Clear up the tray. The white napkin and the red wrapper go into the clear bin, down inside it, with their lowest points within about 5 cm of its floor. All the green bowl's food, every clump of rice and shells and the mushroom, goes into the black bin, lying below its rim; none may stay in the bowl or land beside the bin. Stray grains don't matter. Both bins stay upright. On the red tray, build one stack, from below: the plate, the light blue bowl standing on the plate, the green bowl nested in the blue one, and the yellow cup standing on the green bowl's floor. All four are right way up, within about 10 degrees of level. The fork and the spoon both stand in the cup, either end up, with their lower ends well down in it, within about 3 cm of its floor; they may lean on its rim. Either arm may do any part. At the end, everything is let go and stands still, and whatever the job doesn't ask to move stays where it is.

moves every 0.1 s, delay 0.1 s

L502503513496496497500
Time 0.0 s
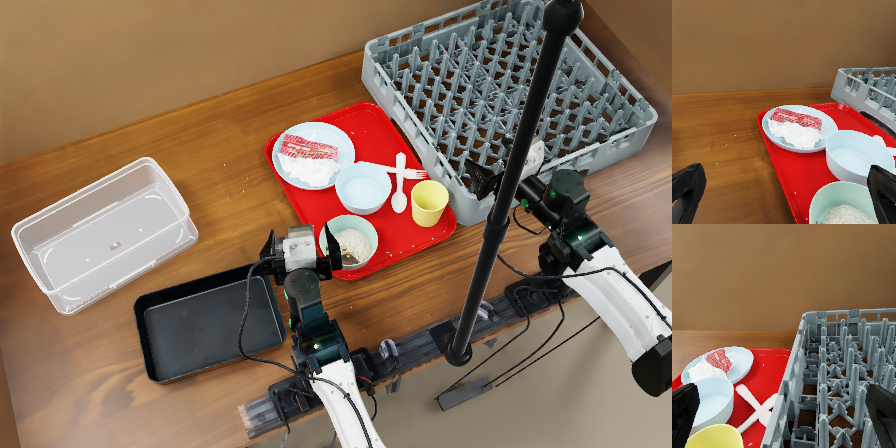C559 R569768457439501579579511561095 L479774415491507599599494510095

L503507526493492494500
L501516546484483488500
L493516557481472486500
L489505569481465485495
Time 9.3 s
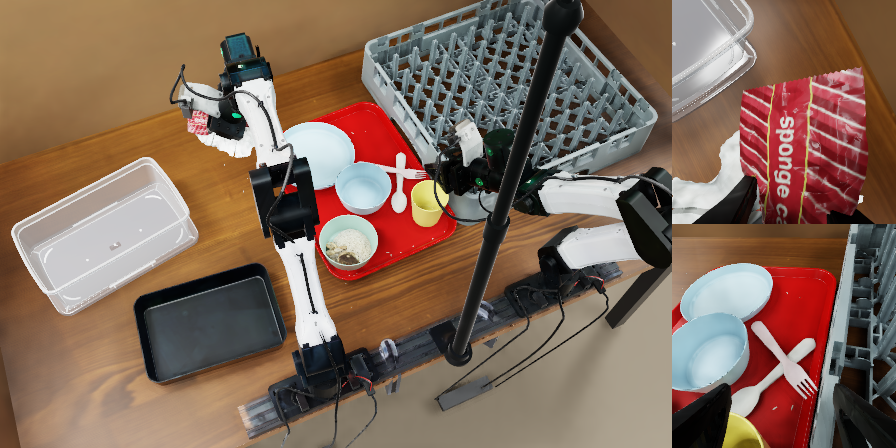C559 R546788466435550557571515568054 L432772470447582519509482598027

R437508520484485491488 L442491457499492498490
R446504516487487494488 L441491457500492499490
R454499513491489497493 L441491458501492500490
R468493507496492500500 L441495460502492500490
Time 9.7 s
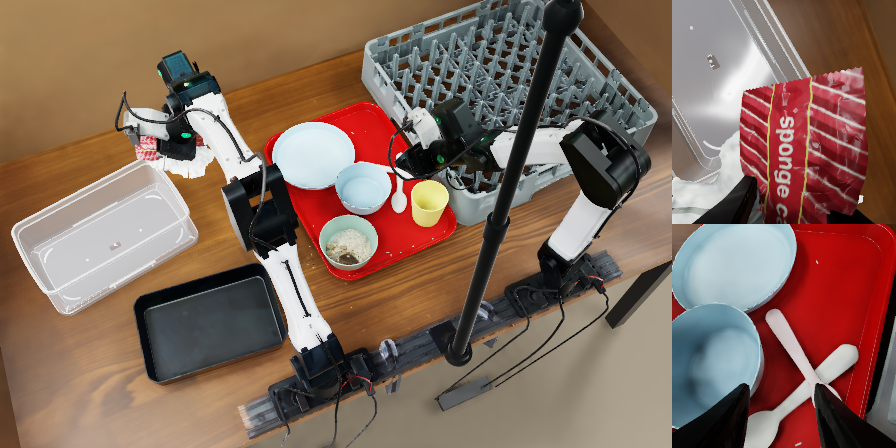C559 R531796473439570537566520572035 L409771454445583509492484598026

R478490504500494502500 L441500462501492500490
R485489501501496503500 L451519470499494498490
R487490501501497503500 L458537480498496495490
R487490501501497503500 L474561491495500491490
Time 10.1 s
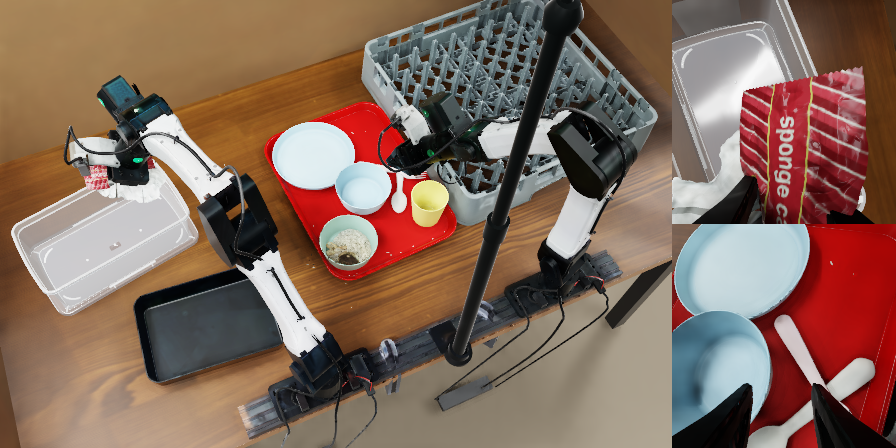C559 R527796474439572533564521574033 L389772439443582501478483596026

R487490502501497503500 L485573498494502489490
R490492501501498502500 L493576500493503489490
R495496501 L497579499492502488490
R498498500 L499571498493502488490
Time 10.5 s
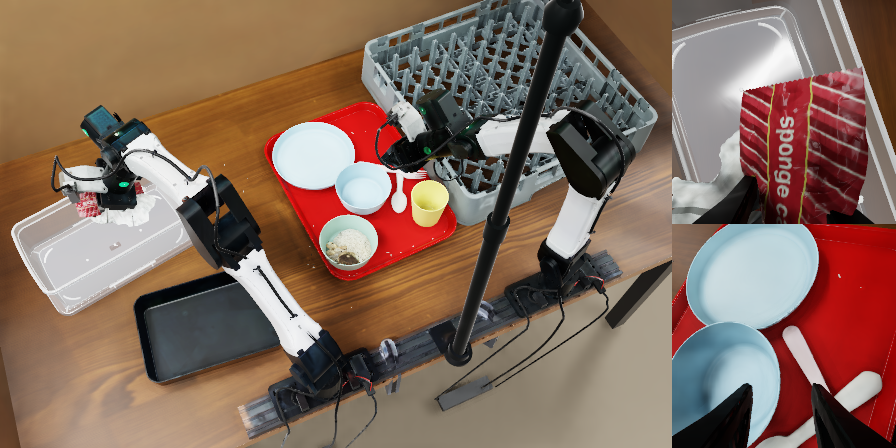C559 R524794474436570532562522575033 L381792436449586495474491596026

L499561498494502489490
L499536501498502493540
L499515505501503497540
L498502508502503499530
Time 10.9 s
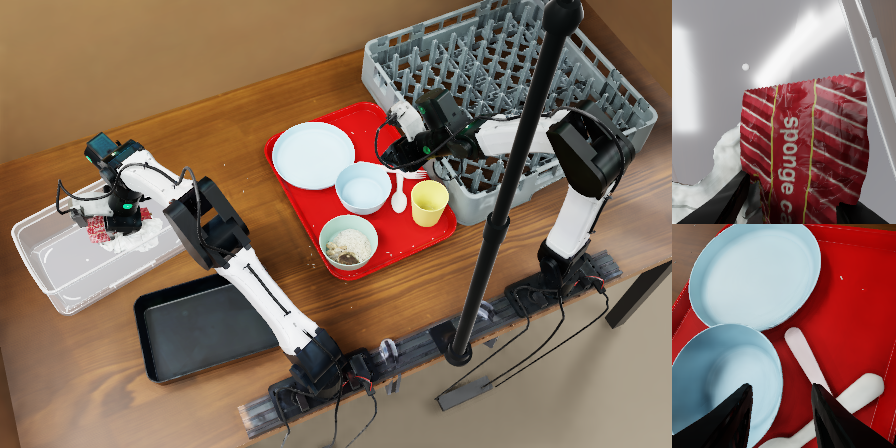C559 R524794474436570532562522575033 L381810433458590487473501596050

L499500507502503499500
L500500506501503499500
L500501507501503499500
L500500506
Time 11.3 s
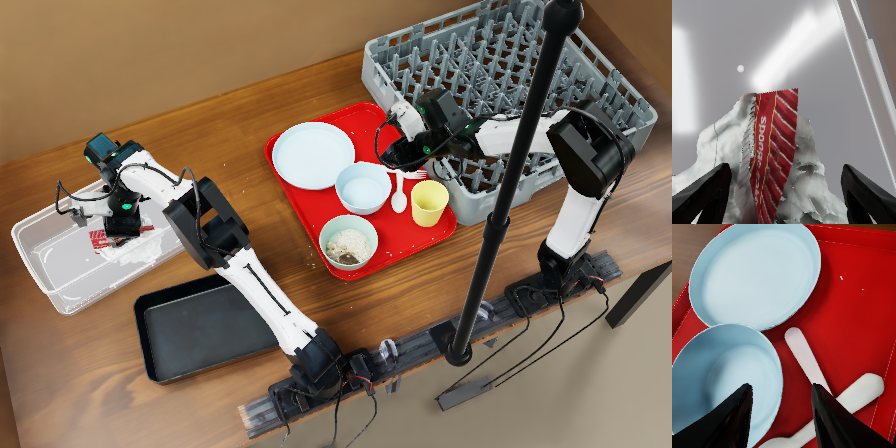C559 R524794474436570532562522575033 L381810433457590488473500596065

L500502505
L502504502
L502505501
L502504500
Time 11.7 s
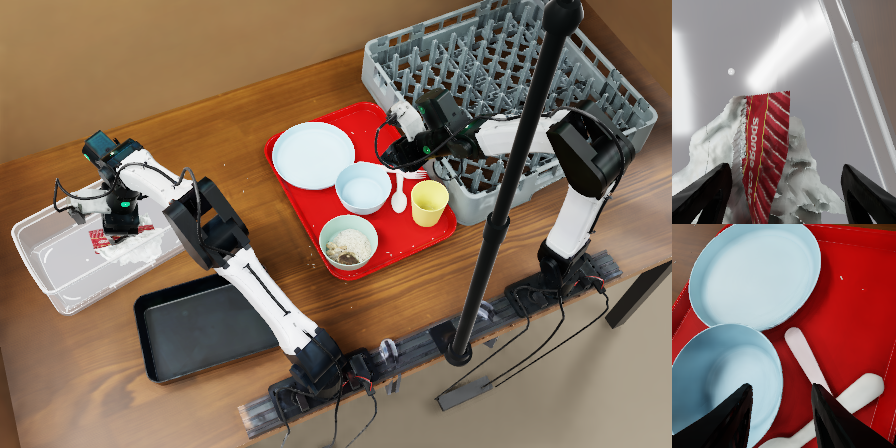C559 R524794474436570532562522575033 L380809435457590490475499597065

L502503500
hold
hold
hold
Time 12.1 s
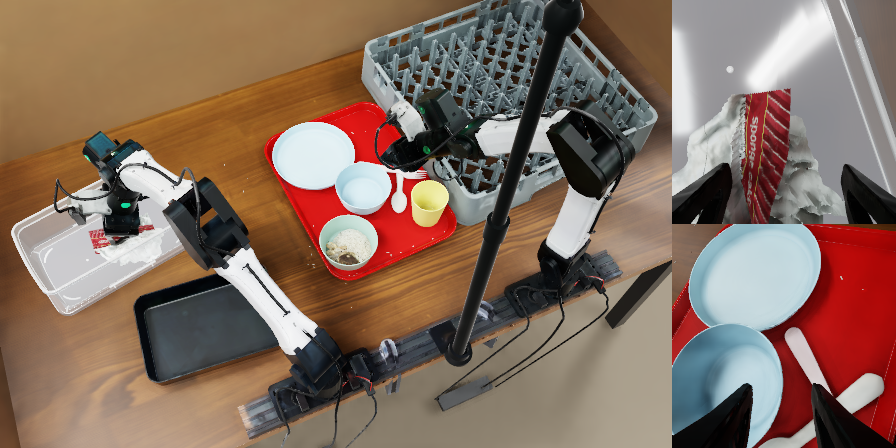C559 R524794474436570532562522575033 L381810435457590490475499597065

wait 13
R495507501 L497471502504499503500
R490513503 L493442505507499507500
R485522504 L492414508512500512500
R484526505 L488389512517500519500
R489527503 L510389508518508521500
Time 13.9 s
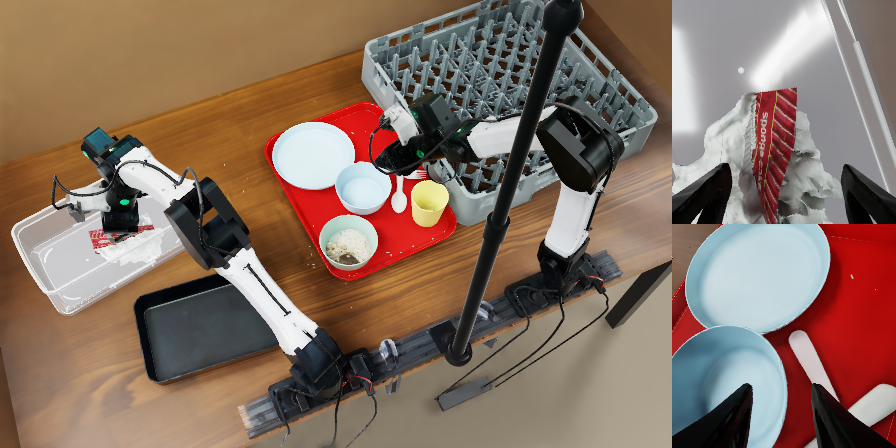C559 R520798474436570531560522577033 L381803434457590491475498597065

R493526501 L533402503515515521500
R497524499 L563441494506524516500
R501527496498502500500 L579474495499531512500
R505523495497502499500 L585494493495534510500
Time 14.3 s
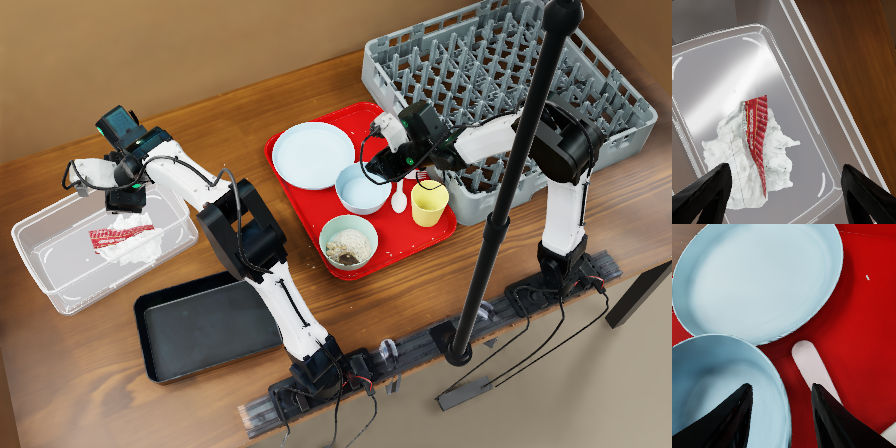C559 R516804476434568532559521578033 L391778434438578512492478597065

R509520493496502498500 L584496493494535510500
R509515493496502498500 L581491494496535511500
R509514493496502498500 L580488496497536512500
R509514493496503498500 L580491497497536512500
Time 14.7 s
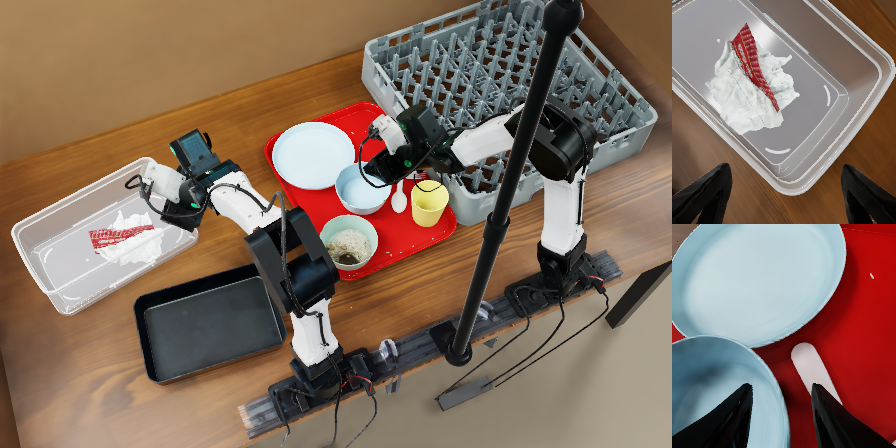C559 R515806476434568532559521578033 L420780431439574530528485595065

R509514493496503498500 L580495497497535512500
R507511495497502498468 L579499497497535512500
R504507497498501499468 L578500496498534511500
R502503499499501500490 L577503495498533511490
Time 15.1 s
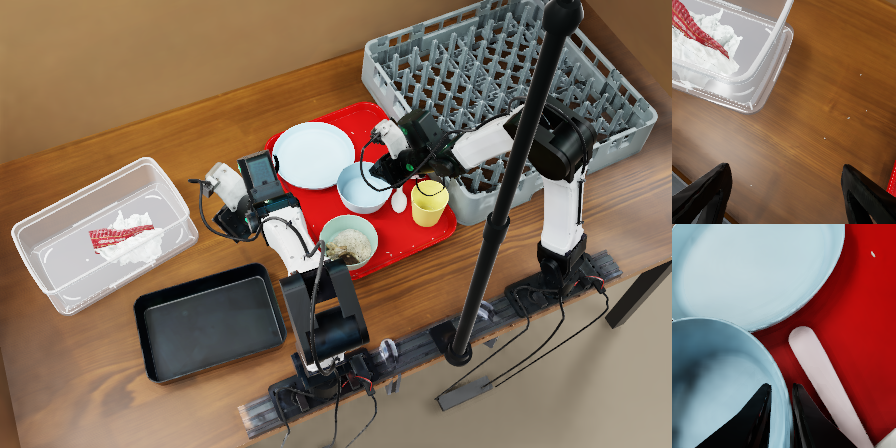C559 R517809474436570531561522576011 L444781430446570547559492580065

R503503499500500499494 L576505495498531512490
R503503498500500499494 L574511494496530512488
R503503499500500499494 L573516493495529512492
R498477502501500500494 L571514492496528512489
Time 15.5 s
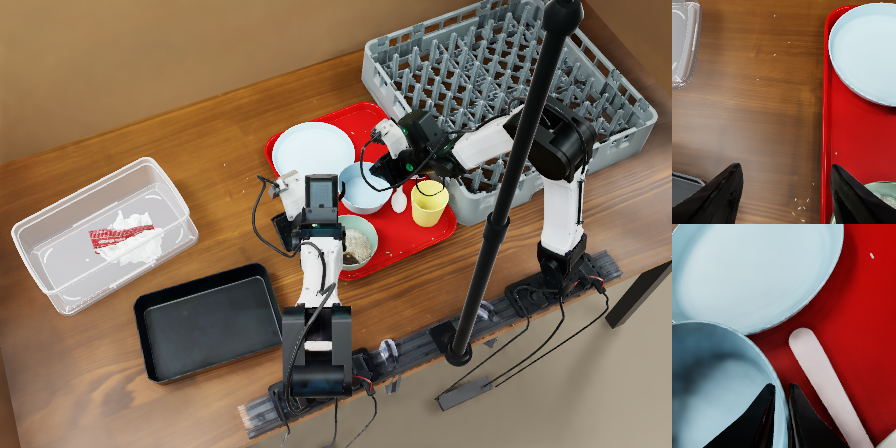C559 R517809475435569532561523576007 L476787428464570562588504546051

R494452506503500502494 L571510492498528512492
R492445507503500502494 L569508493500527511490
R486441512504499504494 L567510493500526511493
R476445520505499506494 L554508495500521509494
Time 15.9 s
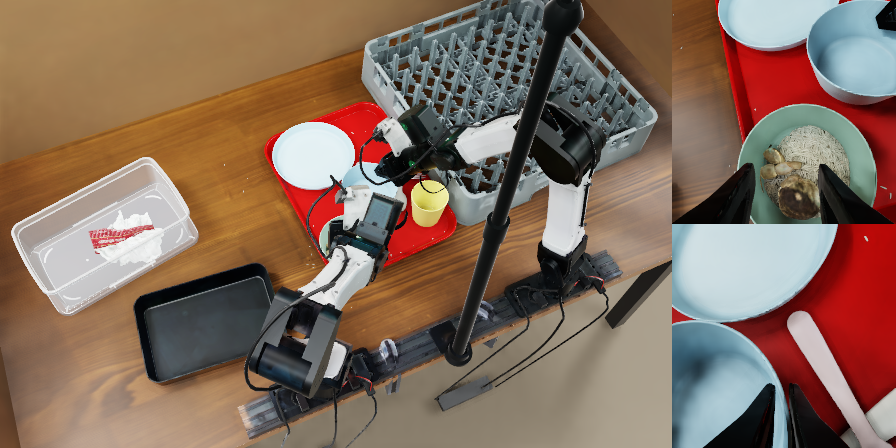C559 R519805473441575528563522574007 L503793425481570569598516511037

R470451526506499507494 L543505497501516508500
R469461528506499507494 L523498501503509505500
R473478524504499505494 L511492505504504502500
R482487515503499503494 L504488507505500500500
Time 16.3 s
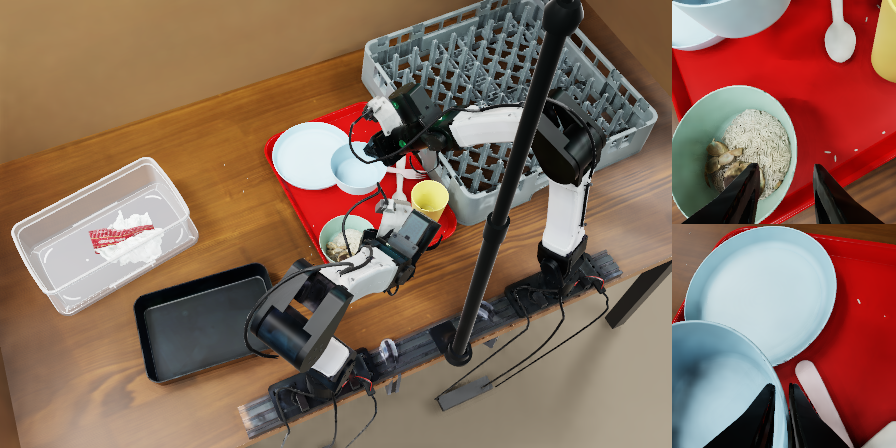C559 R512796479438572531563522575007 L516797422489571569597523492033

R488487510502499503494 L503489507504500500500
R490481508503499504494 L503489507504500499500
R490479508504499504494 L504489507504500499500
R490480508503499504494 L504489506504500499500
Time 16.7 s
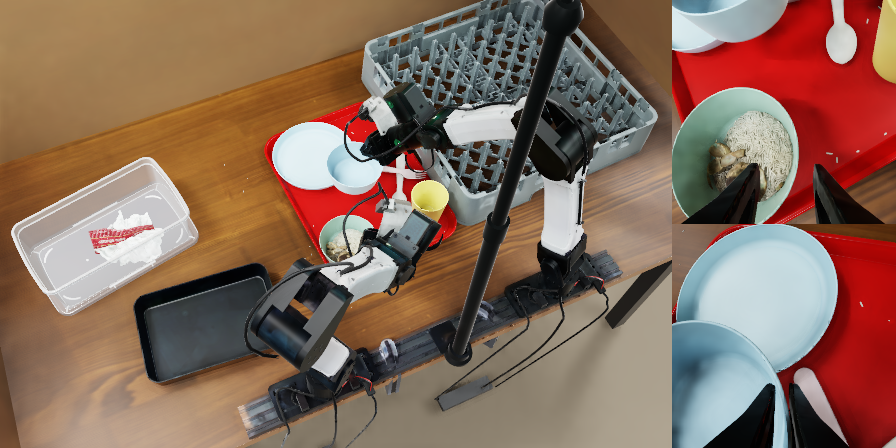C559 R511798480439573530563522574007 L516797423488571570597524492033

R490479508503499504494 L503490505503500499500
R492483507503499503494 L503493504
R496490503 L502495503
R498495500 L501497501
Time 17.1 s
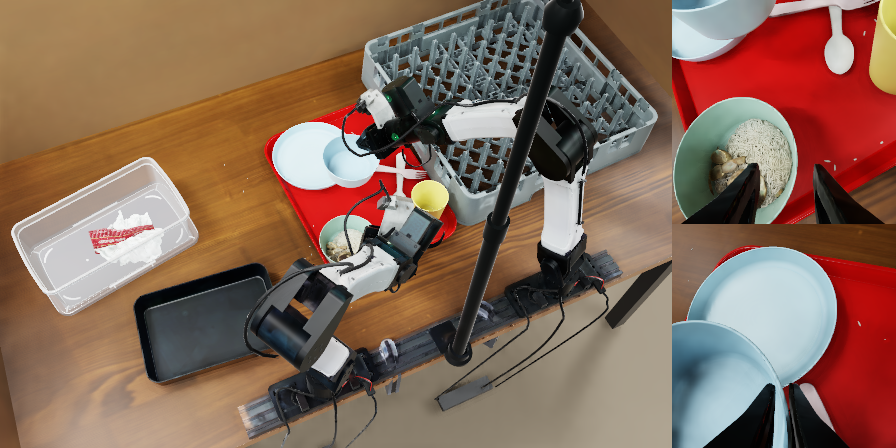C559 R509794482437571532562522575007 L517795424488569571597524493033

R499497500 L500498501
R499496500
R499497500
R499497500
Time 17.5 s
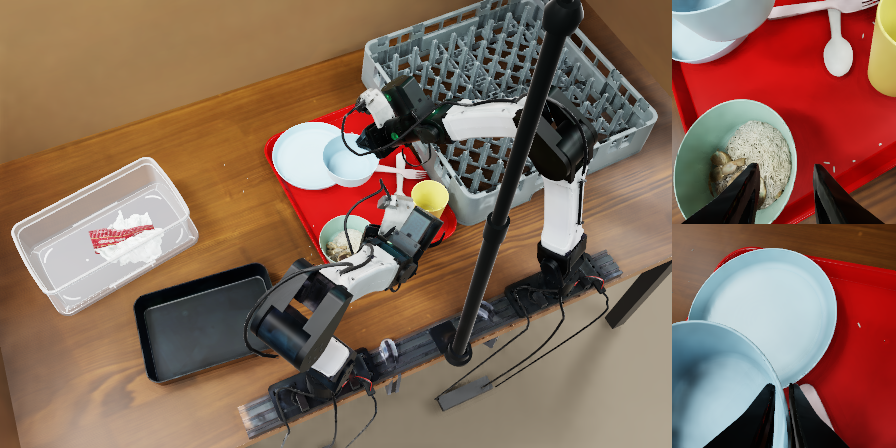C559 R509794482437571532562522575007 L517795424488569571597524492033

R499497500
R500498500
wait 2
R491500508500502499494
R483501517500504498494
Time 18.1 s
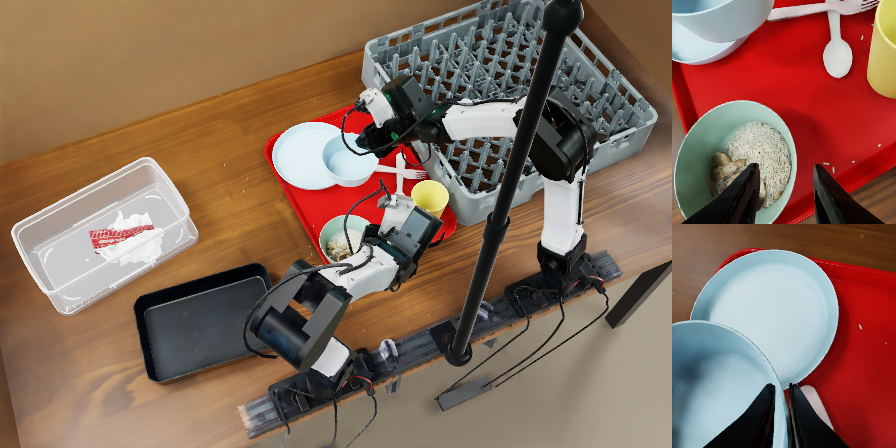C559 R509793482437571531562522575007 L517795424488569572597524493033

R467504533500508495494
R459514541498512491494
R463522539498513491494
R472525533499513493494
